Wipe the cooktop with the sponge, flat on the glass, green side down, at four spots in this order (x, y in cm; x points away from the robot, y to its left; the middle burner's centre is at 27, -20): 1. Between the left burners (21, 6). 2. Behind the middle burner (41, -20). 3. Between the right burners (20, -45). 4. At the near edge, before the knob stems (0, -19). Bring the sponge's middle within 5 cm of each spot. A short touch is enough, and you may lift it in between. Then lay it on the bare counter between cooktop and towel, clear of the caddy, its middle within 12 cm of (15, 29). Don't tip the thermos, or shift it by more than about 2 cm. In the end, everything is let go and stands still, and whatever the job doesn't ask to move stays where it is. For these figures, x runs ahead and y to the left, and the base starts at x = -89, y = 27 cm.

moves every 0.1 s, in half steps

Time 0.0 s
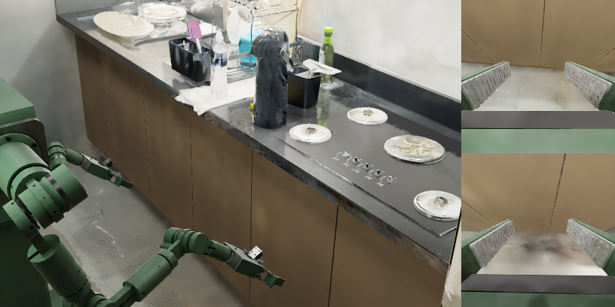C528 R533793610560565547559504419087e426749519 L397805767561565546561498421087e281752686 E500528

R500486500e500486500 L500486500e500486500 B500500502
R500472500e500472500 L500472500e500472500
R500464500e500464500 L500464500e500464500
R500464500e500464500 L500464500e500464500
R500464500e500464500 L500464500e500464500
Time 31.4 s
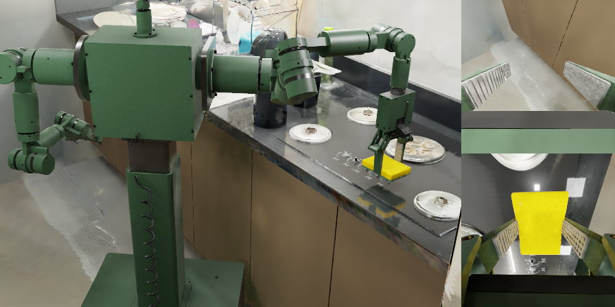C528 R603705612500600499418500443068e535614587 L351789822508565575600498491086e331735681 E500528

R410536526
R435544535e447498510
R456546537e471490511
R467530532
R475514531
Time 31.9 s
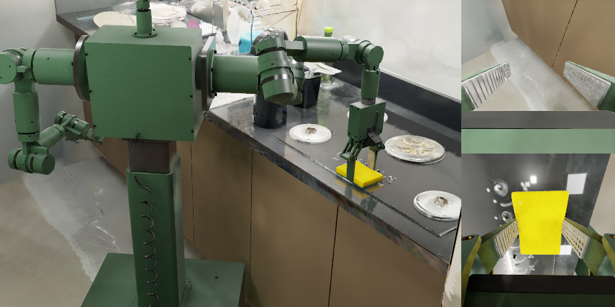C528 R589714620500600499417500444068e524614588 L351789822508565575600498491086e331735681 E500528

R481506528
R483502524
R483500524e493484511
R481502526e493484511
R482502522
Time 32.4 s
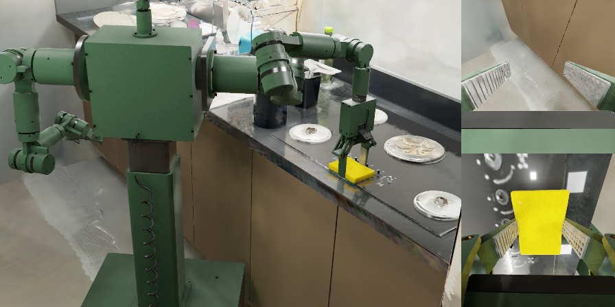C528 R585715627501600499417500444069e522612590 L351789822508565575600498491086e331735682 E500528

R486500520
R491500511
R496500504
hold
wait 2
R495486509
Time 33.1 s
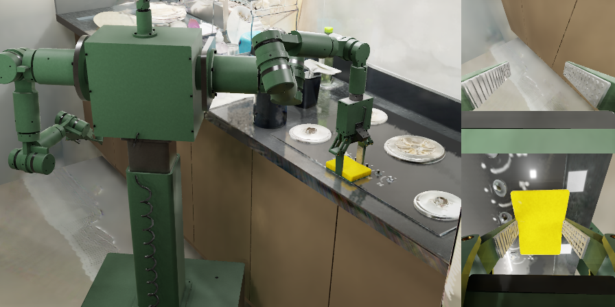C528 R583715629500600500417500444069e522610591 L351789822508565575600498491086e331735682 E500528

R494470515502498500500
R494444535500488500500
R490424555500478500500
R490426576500468500500
R492434589500462500500
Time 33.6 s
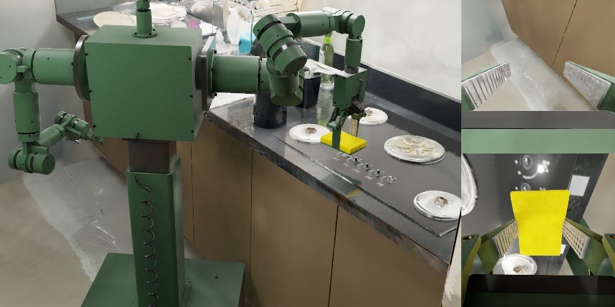C528 R580698644500600500430500429068e526603596 L351789822508565575600498491086e331735682 E500528

R489448598500460500500
R487460604500460500500e579460521
R488468606498460500500e596462528
R486472610500460500500
R484476608500460500500
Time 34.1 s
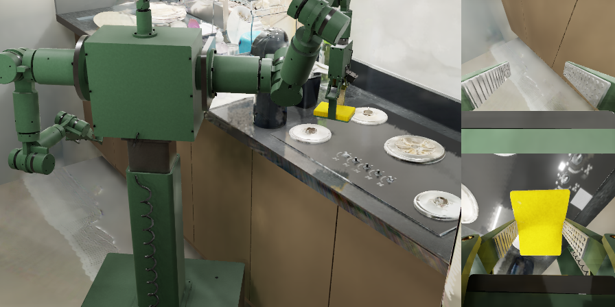C528 R577689672500600501461501408068e545591607 L351789822508565575600498491086e331735682 E500528

R484476606500460500500e594460568
R482476607498458500500e602470571
R480478607500456502500
R481480603500458502500
R483480598498460500500
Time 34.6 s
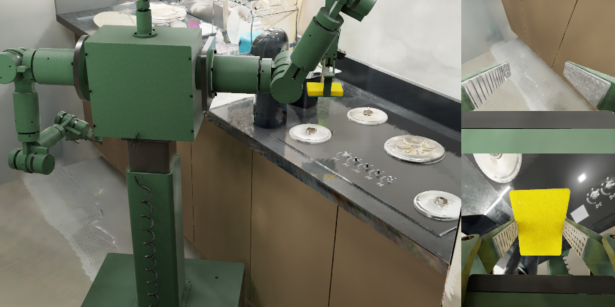C528 R573682701500600501500501400068e564581628 L351789822508565575600498491086e331735681 E500528

R482482596498464500500e553484595
R480484597500466500500e550492593
R476488597500468500500
R476490597498472500500
R470492594498474500500
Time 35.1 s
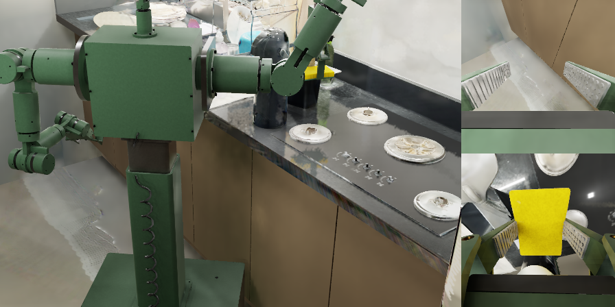C528 R567678727500600500530500405069e570578654 L351789822508565575600498491086e331735681 E500528

R466494590500476500500e504502592
R455496585500476500500e501506586
R446498580500478500500
R431498570500480500500
R418498561500480500500
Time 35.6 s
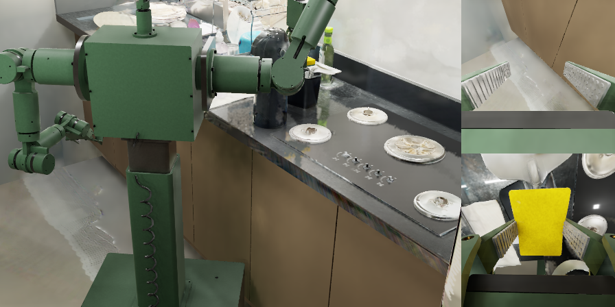C528 R552677749500600501549500413069e565578676 L351789822508565575600498491086e331735681 E500528

R409500548500480500500
R401504537498480500500e464506556
R400510527498482500500e467508550
R401516519500482500500
R420536505500480500500
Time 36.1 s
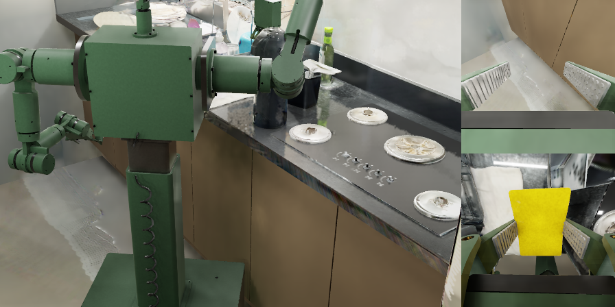C528 R527680757500600500564500423069e555579689 L351789822508565575600498491086e331735681 E500528

R435556493500480500500
R472576483500482500500
R505590475500484500500e522512516
R518594476498490500500e524514520
R518594480498494500500
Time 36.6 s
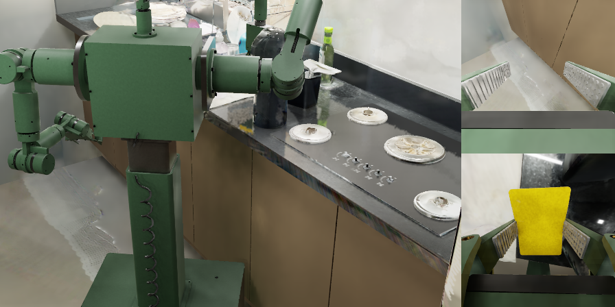C528 R523702753499600501574501433069e555582694 L351789822508565575600498491086e331735681 E500528

R515582488
R509568493
R504544496
R502526496
R500512498
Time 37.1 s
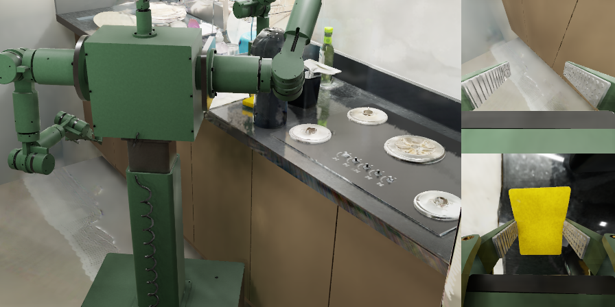C528 R525715752500600500575500434069e555584699 L351789822508565575600498491086e331735681 E500528

hold
hold
hold
R500500500500500500517
R500500500500500500517
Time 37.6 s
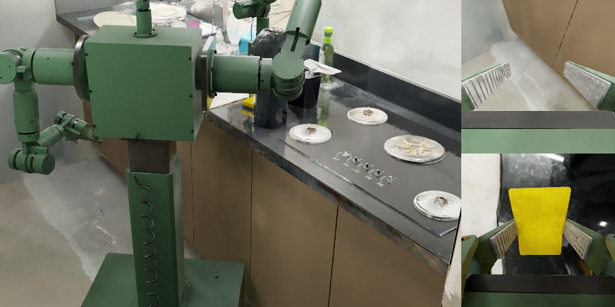C528 R525715751500600500575500434075e555585699 L351789822508565575600498491086e331735681 E500528

R500498500500500500514
R500494500500500500505
R500482502
R500472502
R501446506
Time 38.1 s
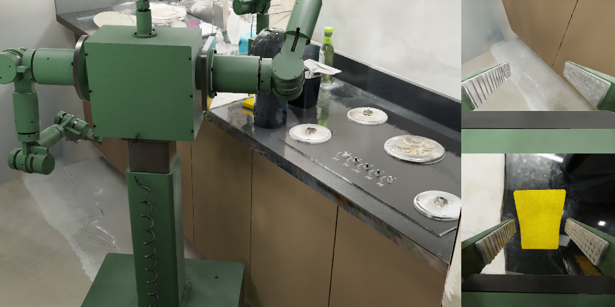C528 R525710751500600500575500434083e555584697 L351789822508565575600498491086e331735681 E500528

R503422508
R504414516
R506414519
R504440516
R503464512
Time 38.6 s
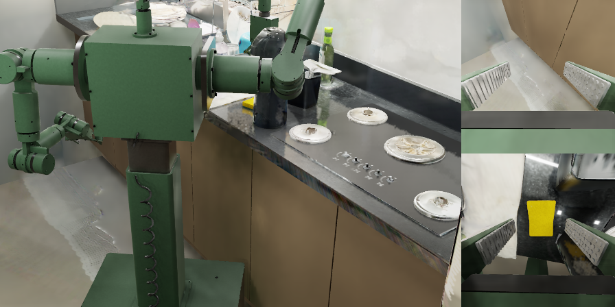C528 R526692755500600500575500434083e558581692 L351789822508565575600498491086e331735681 E500528

R503482506
R500494502
hold
hold
hold
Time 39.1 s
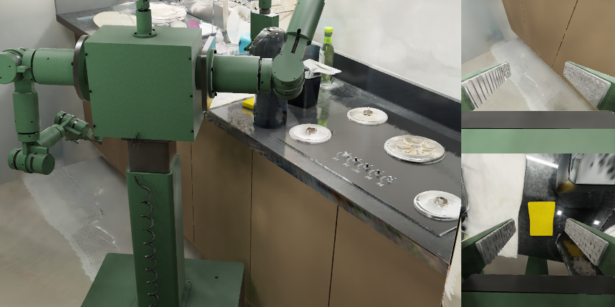C528 R527690755500600500575500434083e558581692 L351789822508565575600498491086e331735681 E500528

hold
hold
hold
hold
hold
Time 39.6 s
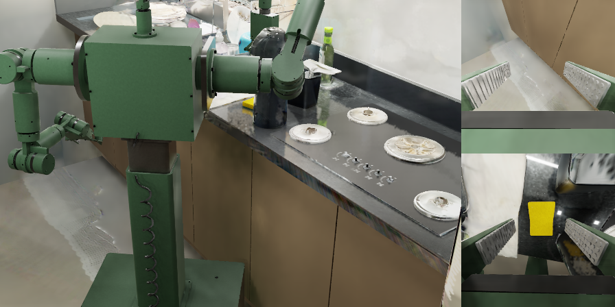C528 R527690755500600500575500434083e558581692 L351789822508565575600498491086e331735681 E500528

hold
hold
hold
hold
hold
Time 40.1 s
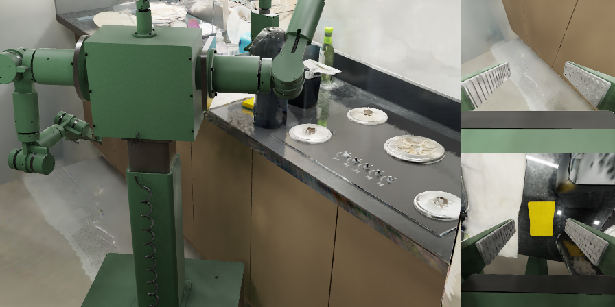C528 R527690755500600500575500434083e558581692 L351789822508565575600498491086e331735681 E500528

done
